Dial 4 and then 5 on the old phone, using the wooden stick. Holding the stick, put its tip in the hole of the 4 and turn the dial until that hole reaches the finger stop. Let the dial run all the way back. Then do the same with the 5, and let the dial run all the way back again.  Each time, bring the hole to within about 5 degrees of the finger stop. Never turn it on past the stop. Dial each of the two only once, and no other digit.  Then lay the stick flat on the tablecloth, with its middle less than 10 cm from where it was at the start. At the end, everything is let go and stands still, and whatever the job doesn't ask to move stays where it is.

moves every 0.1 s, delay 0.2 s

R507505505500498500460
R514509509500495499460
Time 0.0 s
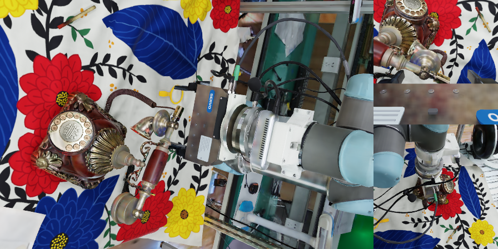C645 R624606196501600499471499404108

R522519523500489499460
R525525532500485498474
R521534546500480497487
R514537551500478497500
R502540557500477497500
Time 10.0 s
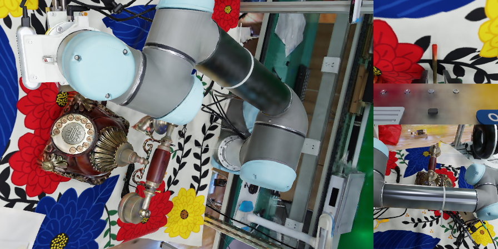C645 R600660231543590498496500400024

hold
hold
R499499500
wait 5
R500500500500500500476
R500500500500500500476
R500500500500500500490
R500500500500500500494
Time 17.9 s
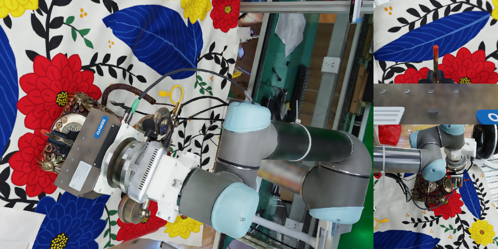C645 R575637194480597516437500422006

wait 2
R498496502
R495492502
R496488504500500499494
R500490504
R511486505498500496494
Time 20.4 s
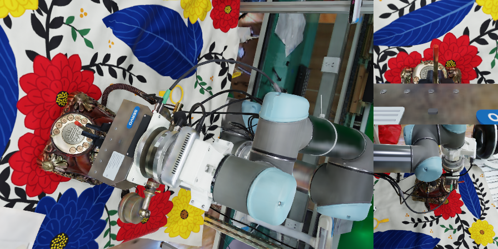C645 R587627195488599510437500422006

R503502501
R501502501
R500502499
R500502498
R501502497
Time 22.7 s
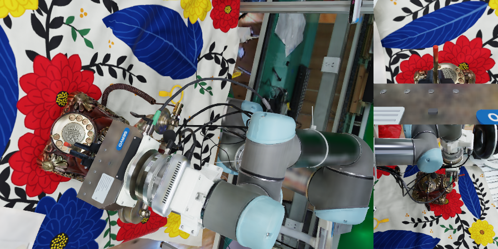C645 R580629188484598513437500422006

R490511503
R493512505501500501494
R493510507
R495510510
R496510511501500501495
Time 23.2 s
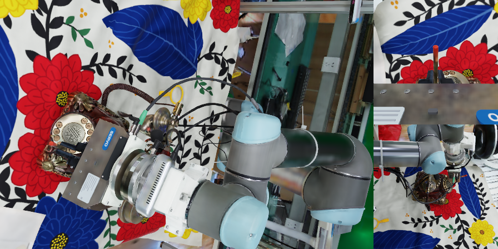C645 R576633189483597514437500422006

R498508511
R500508509
R501505508501500501494
R501505506
R501503503
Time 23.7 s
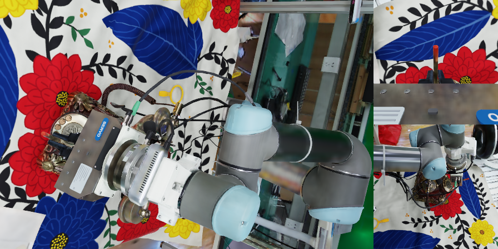C645 R575636193481597516437500422006

hold
hold
hold
R497496502
R494491502
R492487510499498499494
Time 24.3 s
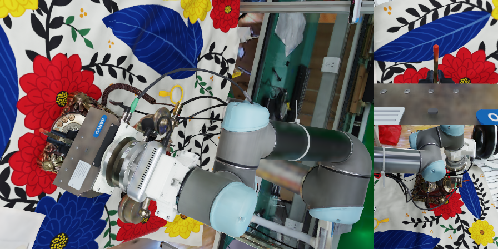C645 R575637194480597516437500422006

R492488516498495497494
R503495535494486492494
R514502547492478487494
R528512557491471483494
R534516555492468481494
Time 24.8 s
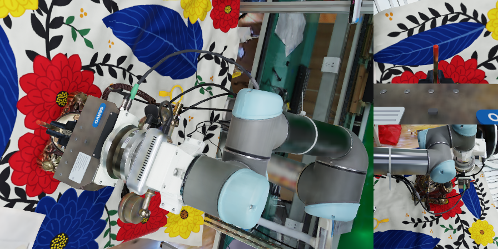C645 R574632203485598510446500416006

R542520554494467480494
R546519552495467479494
R550520548498468479494
R552519546500468478494
R554524541503470480494
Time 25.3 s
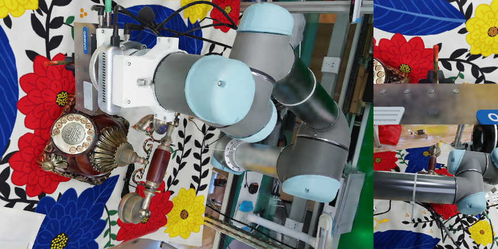C645 R591639228514599499494500400006

R553528538504471481494
R538537525503480487494
R522538515502488492494
R508531505501496498494
R504523501
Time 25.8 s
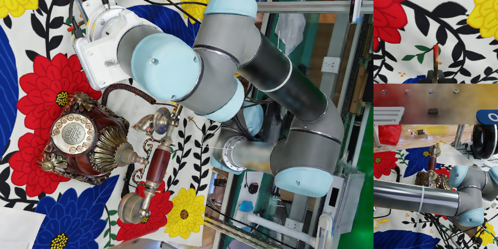C645 R613651244538591514536500407006

R500513500
R499509500
R500506499
R500504499
R500502499
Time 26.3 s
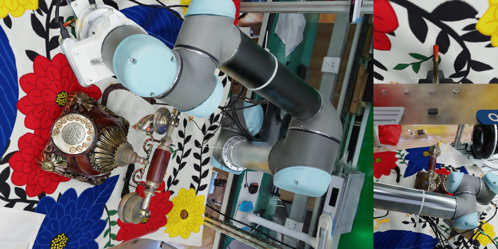C645 R614659245539591516538500408006

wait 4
R500500500500500500540
R500498500500500500540
R500491500500500500537
R501483500499500501517
R506471500497500505505
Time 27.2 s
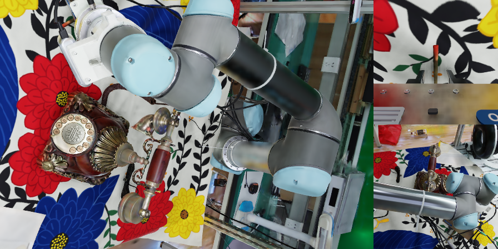C645 R615660245539591516538500408042

R510463500496500510500
R517460499494500516500
R520462499493500519500
R519471499493500517500
R515479500495500513500
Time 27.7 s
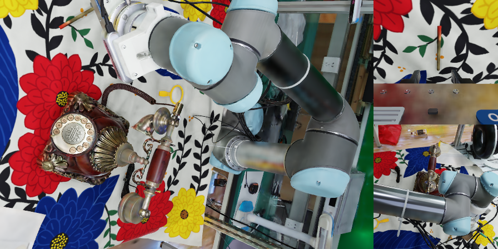C645 R619647244526596510538499408053

R508490500498500507500
R504494501499500503500
R500498500
hold
hold
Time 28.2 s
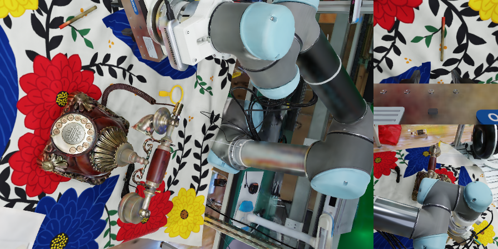C645 R623640244512599504538499408053

hold
hold
hold
hold
hold
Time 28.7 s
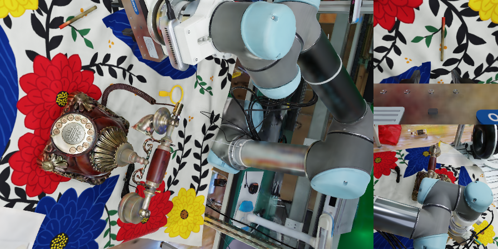C645 R623640244512599504538499408053

hold
hold
hold
hold
hold
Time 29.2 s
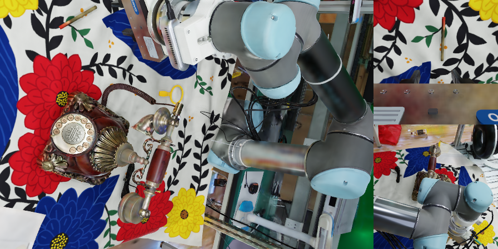C645 R623640244512599504538499408053

hold
hold
hold
hold
hold
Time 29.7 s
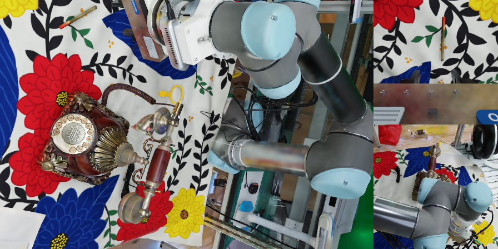C645 R623640244512599504538499408053

done
